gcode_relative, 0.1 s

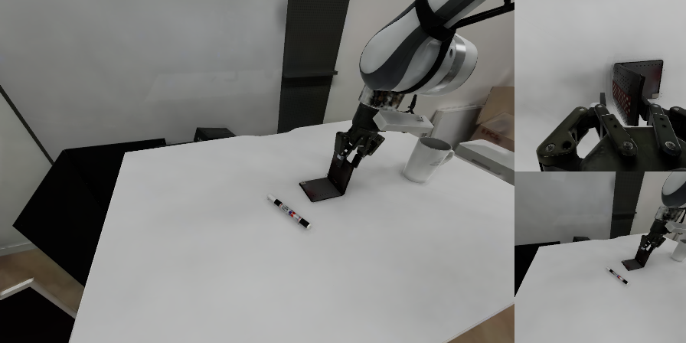R 638 -35 89, 2 15 -99, 12 98 15, 47. Camera 284 389 427, 73 -30 -61, -37 -93 2

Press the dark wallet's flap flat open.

G91 G1 X-0.9 Y-7.9 Z-5.8 A3.1 B-0.4 C-0.1 S49.9
